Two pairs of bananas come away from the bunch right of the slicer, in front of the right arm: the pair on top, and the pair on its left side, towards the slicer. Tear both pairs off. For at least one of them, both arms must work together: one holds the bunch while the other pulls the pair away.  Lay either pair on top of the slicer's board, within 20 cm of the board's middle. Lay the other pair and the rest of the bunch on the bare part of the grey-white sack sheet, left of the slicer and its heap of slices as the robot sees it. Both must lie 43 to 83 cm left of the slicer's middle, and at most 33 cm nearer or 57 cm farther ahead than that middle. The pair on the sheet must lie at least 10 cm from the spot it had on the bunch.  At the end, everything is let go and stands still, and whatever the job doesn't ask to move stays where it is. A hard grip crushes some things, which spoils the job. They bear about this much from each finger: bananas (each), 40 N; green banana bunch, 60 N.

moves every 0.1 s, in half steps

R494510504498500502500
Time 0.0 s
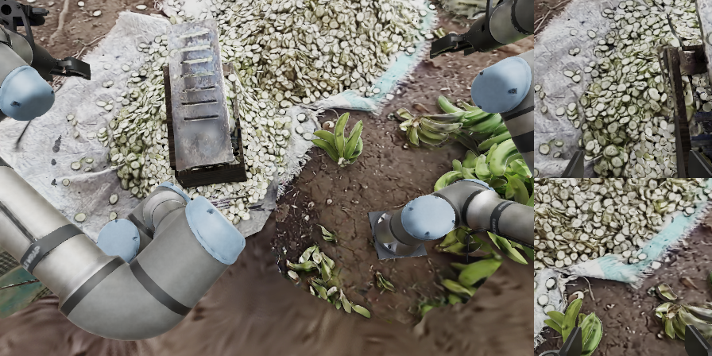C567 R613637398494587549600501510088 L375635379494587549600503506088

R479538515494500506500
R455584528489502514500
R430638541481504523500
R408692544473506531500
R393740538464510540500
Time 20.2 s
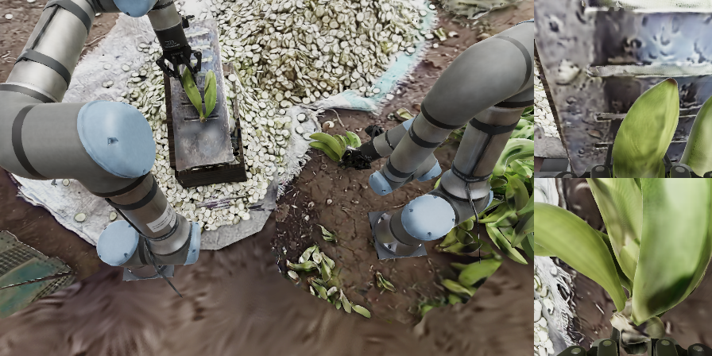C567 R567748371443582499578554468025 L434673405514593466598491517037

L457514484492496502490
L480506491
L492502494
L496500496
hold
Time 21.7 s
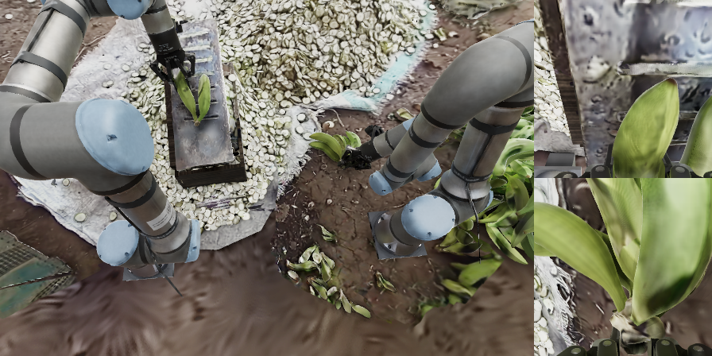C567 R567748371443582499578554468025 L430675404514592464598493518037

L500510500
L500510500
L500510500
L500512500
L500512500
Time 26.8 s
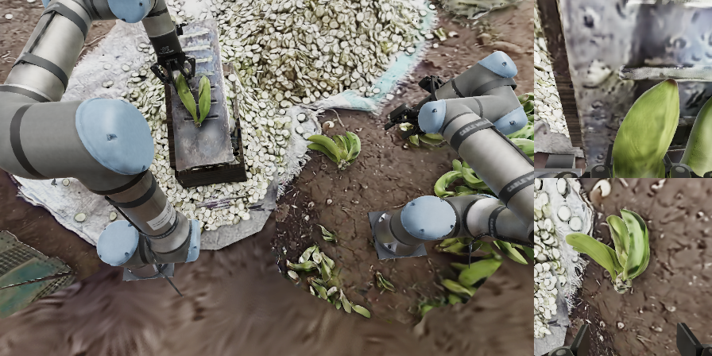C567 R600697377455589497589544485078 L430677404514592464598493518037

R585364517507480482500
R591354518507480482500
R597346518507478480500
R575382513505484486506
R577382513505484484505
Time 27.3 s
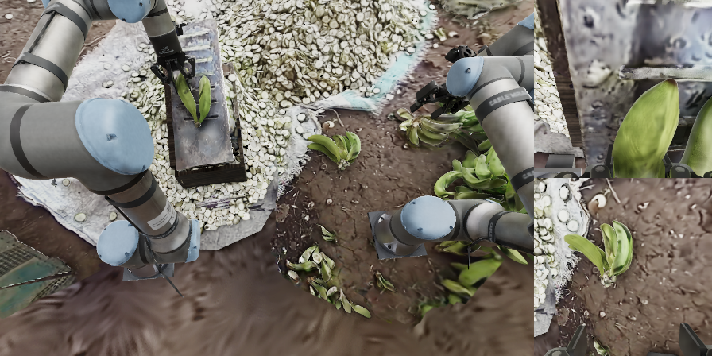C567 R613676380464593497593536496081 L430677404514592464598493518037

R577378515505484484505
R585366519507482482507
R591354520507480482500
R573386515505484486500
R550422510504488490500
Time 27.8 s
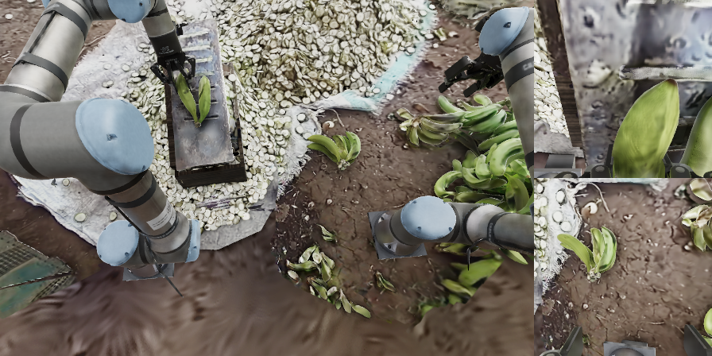C567 R625657383472596498596528505087 L430677404514592464598493518037

R530456505502492494500
R516478501
R508490500
R504496500
hold
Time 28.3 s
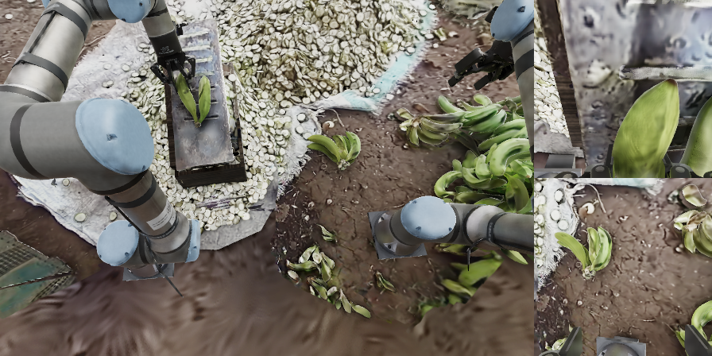C567 R628652383474597498596526508088 L430677404514592464598493518037

hold
hold
hold
L500500500500500500514
L500500500500500500514
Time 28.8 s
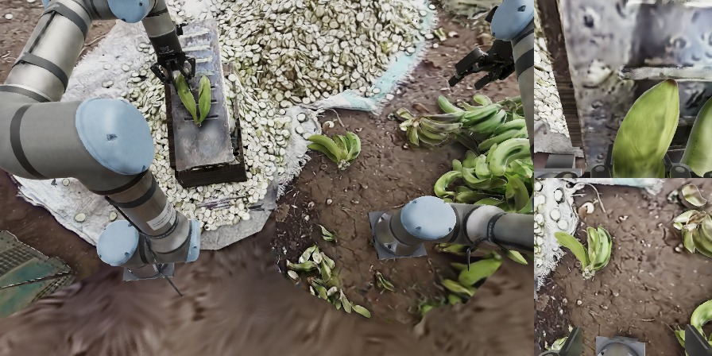C567 R628652383474597497596526508088 L430677404514592464598493518037

L500500500500500500514
L500500500500500500514
L500500500500500500514
hold
hold
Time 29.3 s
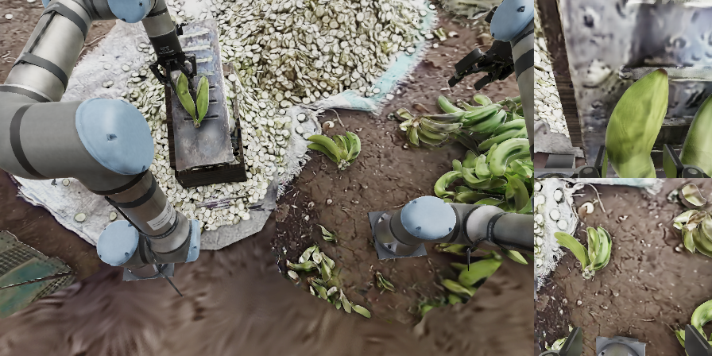C567 R628653383474597497596526508088 L430676404514592464598493518051

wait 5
L499458514502502500500
L495414528502506500500
L507378534506520498500
L519358533508532498500
L537366521510544496500
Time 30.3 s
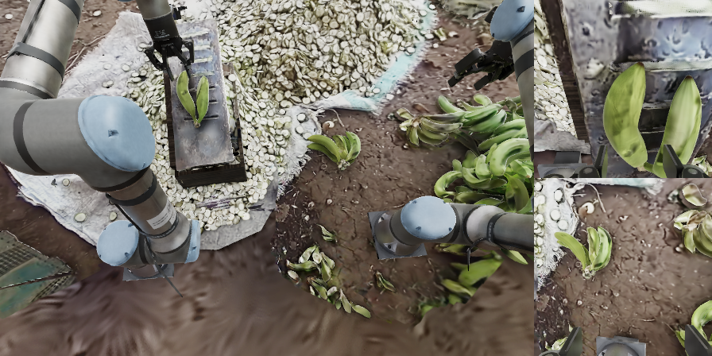C567 R628653383474597497596526508088 L430664407512593465599492511051

L550378510512552496500
L558398498512558494500
L564412491514560493500
L568424487514562493500
L569430485514562493500
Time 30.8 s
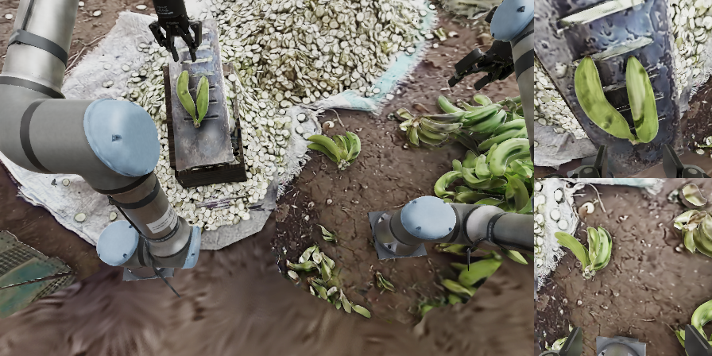C567 R628653383474597497596526508088 L439648407505595469598489481051

L569432483514562493500
L569432483514562493500
L571432481516562493500
L571432481516562493500
L571432481516562493500
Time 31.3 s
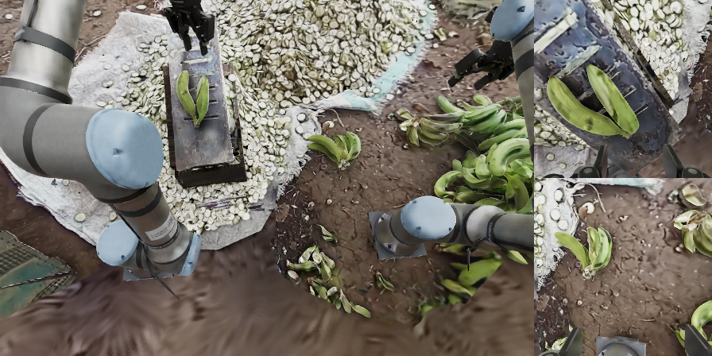C567 R628653383474597497596526508088 L450638404499597476586488450051

L571430481516562493500
L553448486512548496500
L536464491508532498500
L520480495504518500500
L510490498502510500500
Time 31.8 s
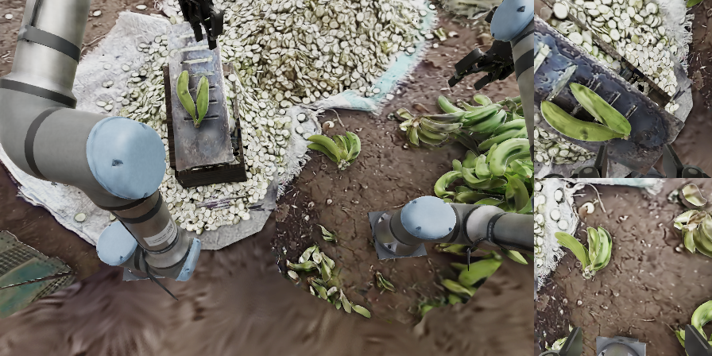C567 R628653383474597497596526508088 L457631402497598482572490432051

L504496500
hold
hold
hold
hold
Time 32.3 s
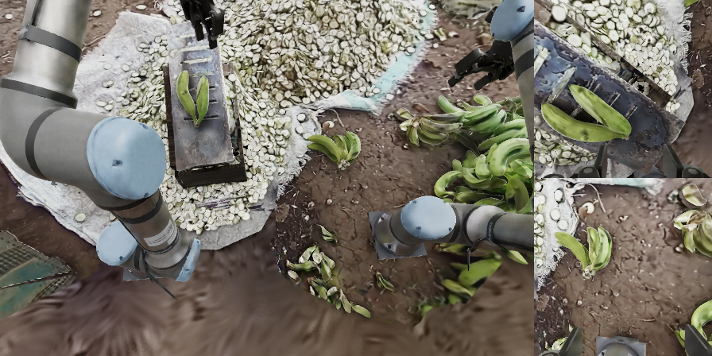C567 R628653383474597497596526508088 L458631402496598482571490430051

hold
L504504504
L519518515502508498500
L539542530504518498500
L570570549508530496500
L601602562510544494500
L631632573512556492500
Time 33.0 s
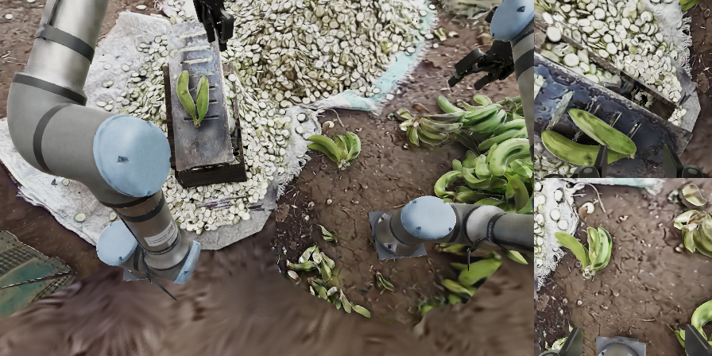C567 R628653383474597497596526508088 L465638408496599485562491422051

L659660574516566489500
L685684569518576489500
L648648550514560491500
L666662537516566491500
L679678523516572491500
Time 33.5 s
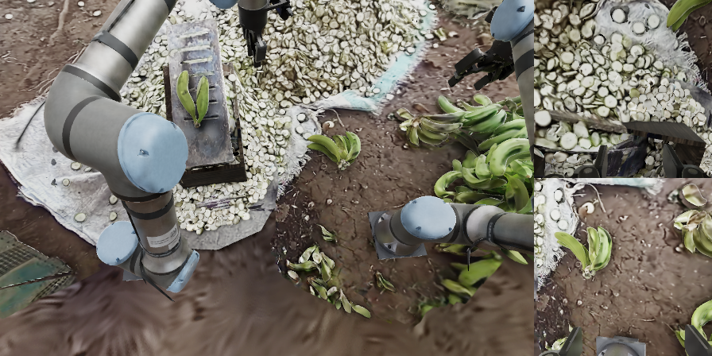C567 R628653383474597497596526508088 L489662418498600494532495405051

L645644514514558493500
L666666499516566493500
L679682483516574493500
L645648480514560493500
L661666463516566493500
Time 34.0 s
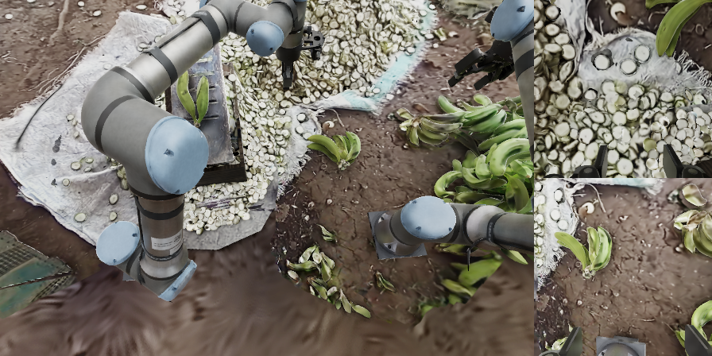C567 R628653383474597497596526508088 L514686418501600503497503400051

L666676445516570493500
L675690427518576493500
L638652436514562495500
L631650425516562495500
L621644417516560495500
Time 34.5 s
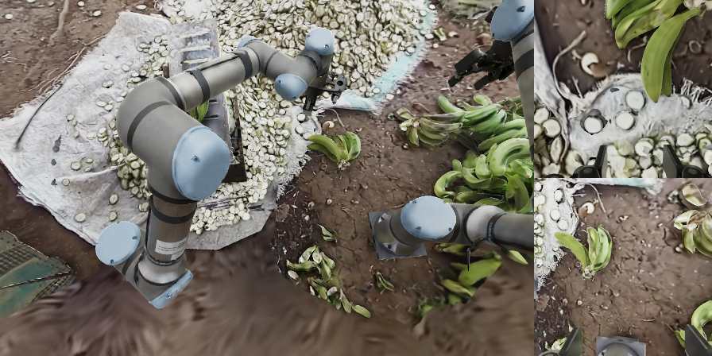C567 R628653383474597497596526508088 L535709410506599509466510406051

L616642409516558495500
L606632408514554495500
L587612416512546496500
L561584435508534498500
L538554456506522498500
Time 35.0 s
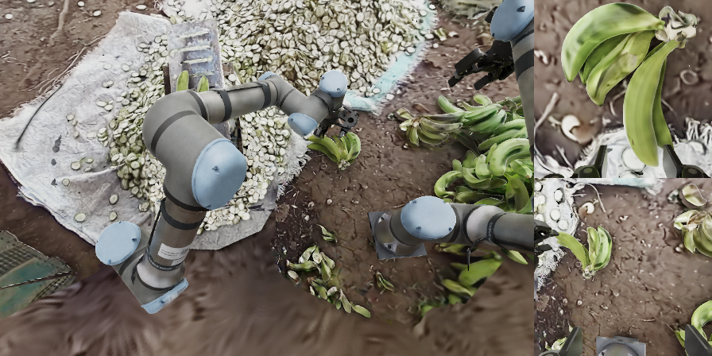C567 R628653383474597497596526508088 L551728398511598514442518420051

L521532475504514498500
L509518486502508500500
L504510492
L502506496
L500504498
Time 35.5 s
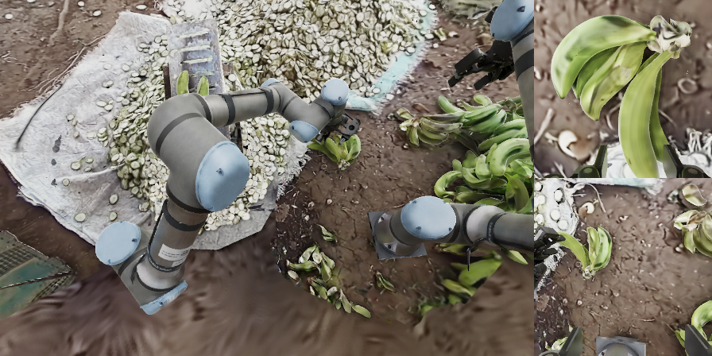C567 R628653383474597497596526508088 L554732395513598515438520424051

hold
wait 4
L504506500
L506514498
L510520498500502500500
L512524498
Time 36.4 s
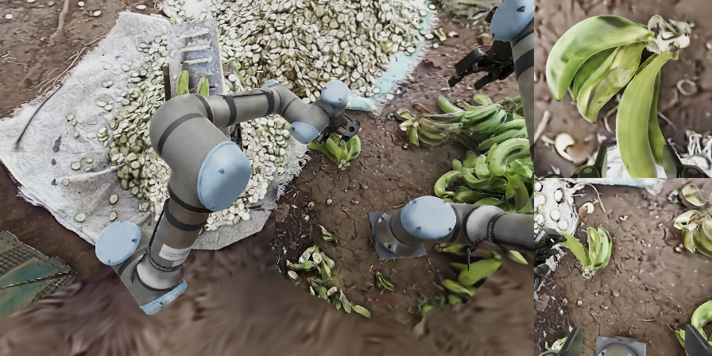C567 R628653383474597497596526508088 L554734394512598515437519424051

L514526499
L514526499502504500500
L514524499
L512518500
L510518502
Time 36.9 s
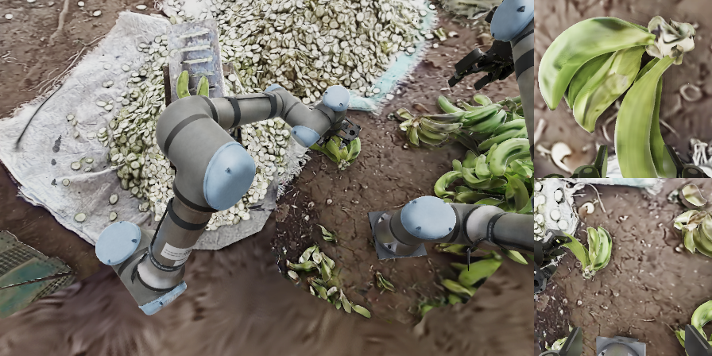C567 R628653383474597497596526508088 L556738394512598515436519425051

L508516502
L506516504
L506516504
L506514504
L504512504
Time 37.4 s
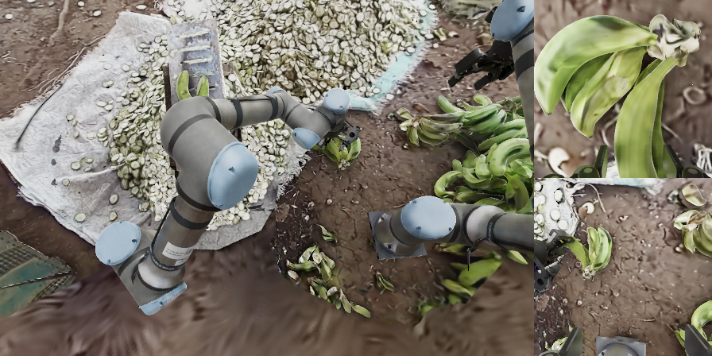C567 R628653383474597497596526508088 L556741394512598515436519426051

L504512504
L504510504
L504508504
L504508504
L504506504
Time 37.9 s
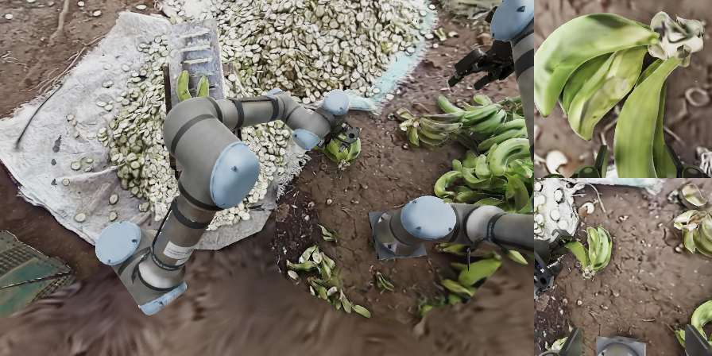C567 R628653383474597497596526508088 L557742394512598515436519426051

L504506504
L504506504
L504506504
L504506502
L504506502
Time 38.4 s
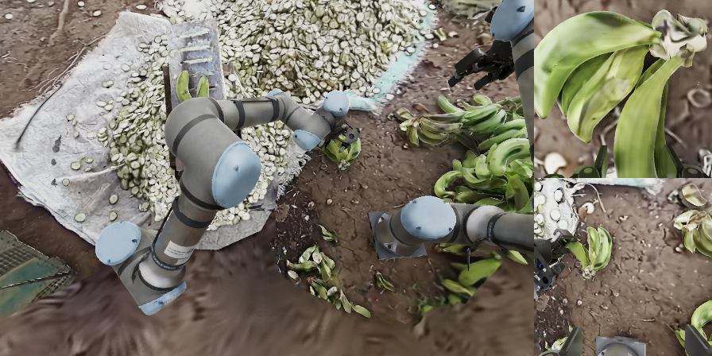C567 R628653383474597497596526508088 L557744395512598515436519426051

L504506502
L504506502
L502504504
L502504504
L502502504
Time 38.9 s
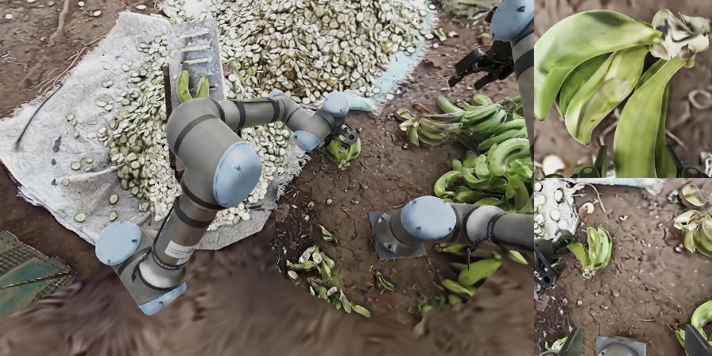C567 R628653383474597497596526508088 L557745395512598515436519426051

hold
hold
L502498502
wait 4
L500500500500502500460
L500500500500502500460
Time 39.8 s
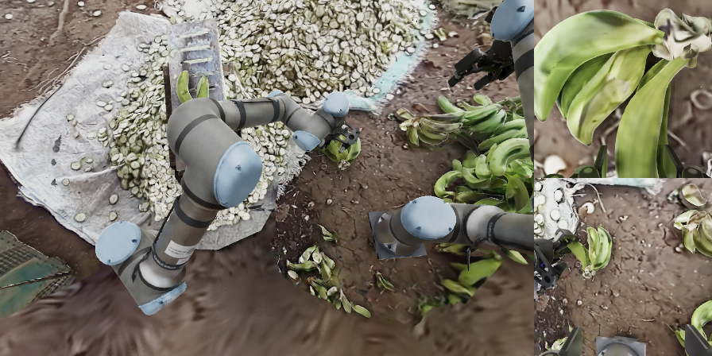C567 R628653383474597497596526508088 L558745395513598515436520426051

L500500500500502500460
hold
L500500500498500500460
L500500500498500500466
L500500500498500500466
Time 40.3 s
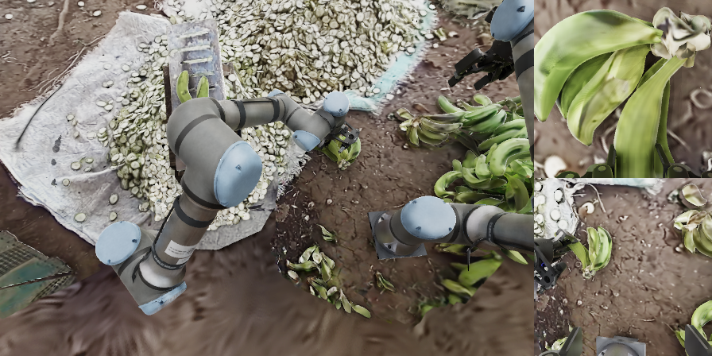C567 R628653383474597497596526508088 L557745395513598515435519426034

L500500500500500500466
hold
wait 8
L498490500
L498482502
L494470506
